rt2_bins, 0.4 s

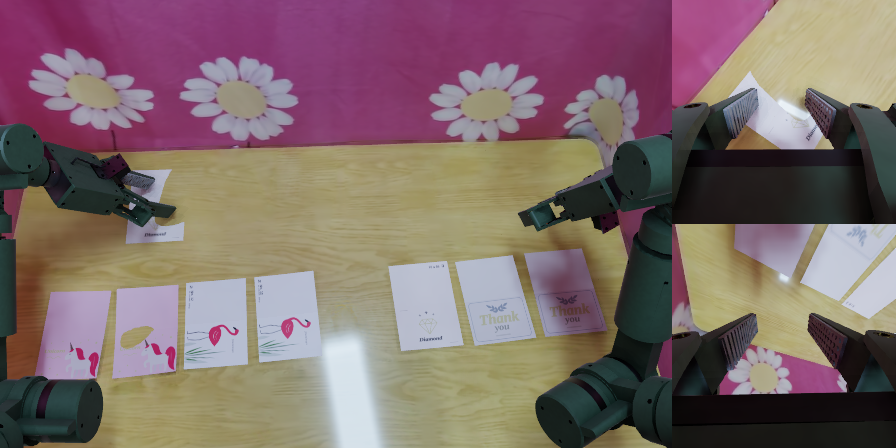R 472 -316 112, 34 15 -93, -41 91 0, 61. L 600 282 25, 28 -44 -85, -85 -53 -1, 60. Camera 54 36 929, 46 -4 -89, -10 -100 0

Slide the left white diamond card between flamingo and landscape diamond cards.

0 128 128 128 128 128 128 74 128 128 123 128 128 128 76
